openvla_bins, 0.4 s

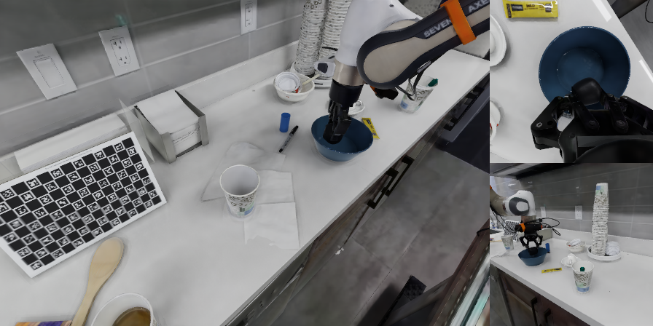R 257 -91 750, 2 70 72, -5 72 -70, 47. Camera 556, 1 -68 -73

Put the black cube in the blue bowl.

128 135 136 127 128 127 23
